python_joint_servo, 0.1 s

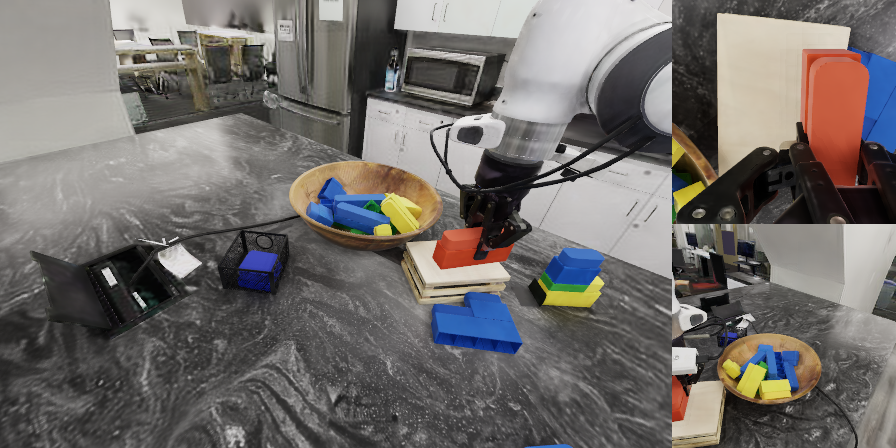R joints 13 -17 -8 -143 -1 126 -41, 432 40 118, 0 2 -100, -72 69 1, 29. Camera 427 496 428, 43 -69 -58, -83 -56 4
arm.servo_j([0.220, -0.295, -0.133, -2.495, -0.019, 2.202, -0.716])
arm.gripper.move(0.029)

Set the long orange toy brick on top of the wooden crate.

arm.servo_j([0.198, -0.246, -0.162, -2.450, -0.042, 2.209, -0.770])
arm.gripper.move(0.000)
